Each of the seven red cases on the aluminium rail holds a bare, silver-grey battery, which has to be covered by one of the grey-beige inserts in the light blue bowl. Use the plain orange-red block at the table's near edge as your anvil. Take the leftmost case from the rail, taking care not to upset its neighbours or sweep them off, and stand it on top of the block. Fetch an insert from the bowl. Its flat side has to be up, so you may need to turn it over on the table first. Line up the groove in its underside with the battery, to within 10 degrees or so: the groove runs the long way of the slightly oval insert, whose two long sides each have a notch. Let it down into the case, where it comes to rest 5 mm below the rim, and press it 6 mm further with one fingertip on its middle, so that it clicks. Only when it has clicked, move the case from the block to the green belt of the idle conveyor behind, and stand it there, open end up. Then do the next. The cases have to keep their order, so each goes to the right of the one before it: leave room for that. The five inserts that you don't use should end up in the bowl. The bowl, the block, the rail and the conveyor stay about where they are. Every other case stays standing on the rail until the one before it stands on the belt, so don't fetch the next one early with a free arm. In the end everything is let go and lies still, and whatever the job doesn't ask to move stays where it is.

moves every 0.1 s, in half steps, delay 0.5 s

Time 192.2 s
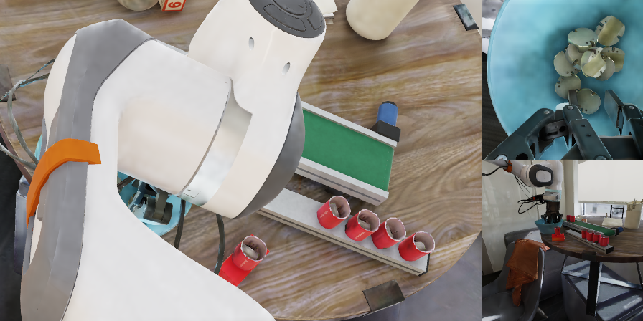C557 R526674327485599494511507599035e514578216

R501498501
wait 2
R501498501500500500465
R501498501500500500465
R501498501500500500467
R501502501500500500475
R501500501500500500475
R500500503500500500475
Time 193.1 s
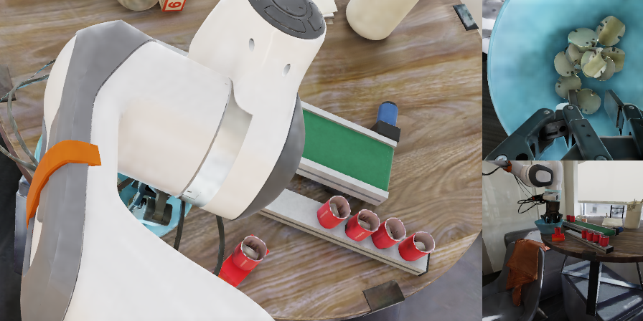C557 R526674327485599494511507599033e514577216

R500500503
hold
hold
hold
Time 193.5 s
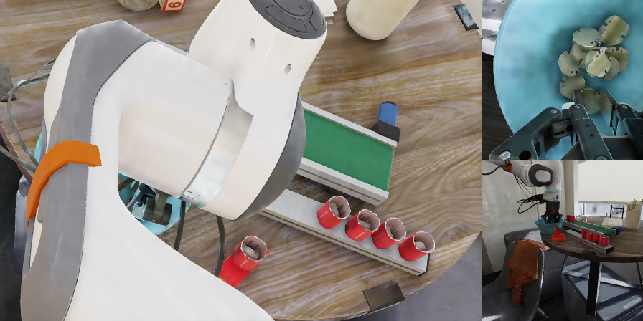C557 R526674327485599495511507599025e514577216

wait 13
R503492503
R503484503
R504466501
R504450499
R507438496500492500490
R511432491501486501490
R515434487504474501490
R520436480506464500490
R524442476507456499490
R527448473508450497490
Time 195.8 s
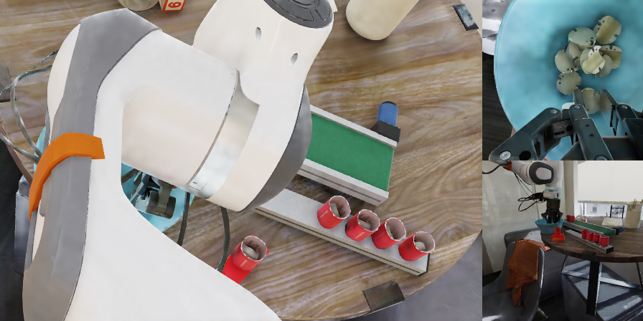C557 R526669328485599495511507599025e514577216

R532452470508446497490
R537456469510444496490
R539460466508444494490
R541462464508444494490
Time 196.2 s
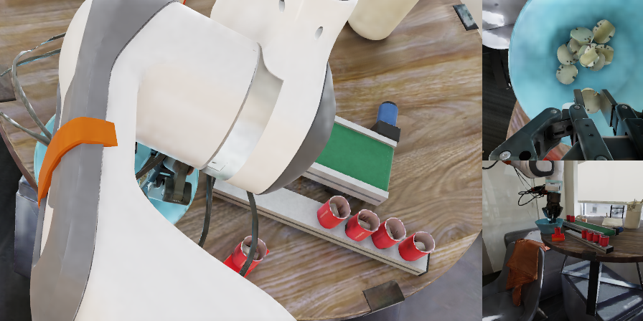C557 R527662329484599496496504600025e514577215

R541466462508444494490
R541468462508444494490
R542472457508444494490
R541474456508444494490
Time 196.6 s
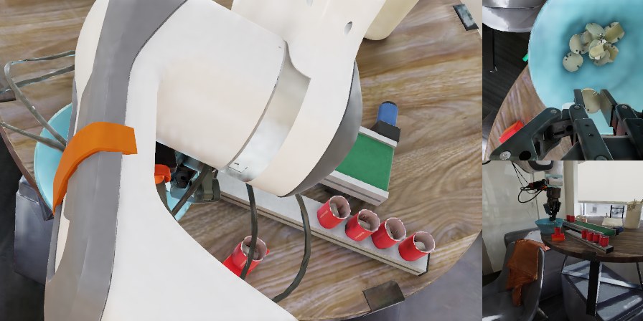C557 R530657327485599497470498596025e515576212

R541478453507444493490
R542482452507444493490
R541484450507444493490
R541486453507444493490
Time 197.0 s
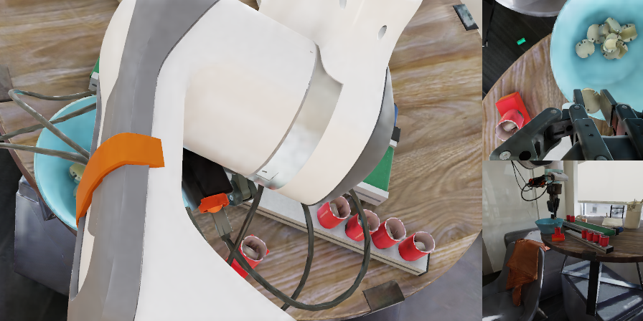C557 R535653326486599498446494584025e516575209

R541488453507442493490
R539490455507442493490
R541492456507442493490
R541494456508444491490
